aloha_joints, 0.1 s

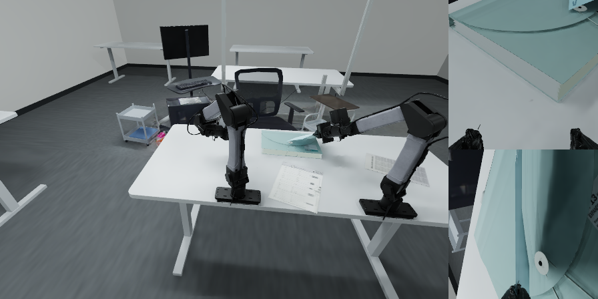R joints 33 91 49 7 5 92, 383 -79 138, 74 37 -56, -49 -28 -83, 1. L joints 39 92 56 -53 70 85, 306 351 164, 58 -73 -35, -77 -64 6, 39. Camera -690 295 715, 83 9 -55, 11 -99 0
[0.678, 1.613, 0.983, -0.919, 1.216, 1.484, 0.42, 0.582, 1.581, 0.862, 0.123, 0.082, 1.609, 0.01]

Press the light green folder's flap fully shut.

[0.671, 1.572, 1.024, -0.999, 1.267, 1.535, 0.43, 0.662, 1.725, 0.944, 0.292, 0.198, 1.677, 0.00]
